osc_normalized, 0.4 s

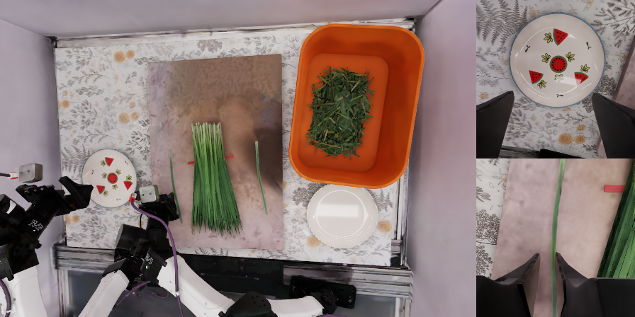R 261 206 59, 68 22 -70, 28 -96 -3, 19. L 273 441 173, 53 16 -83, 30 -95 0, 87. Camera 477 -119 872, -10 14 -99, 9 -98 -15

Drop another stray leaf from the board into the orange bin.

[-0.002, 0.000, 0.000, 0.001, -0.006, 0.003, 0.54, 0.000, 0.000, 0.000, 0.000, 0.000, 0.000, -1.00]
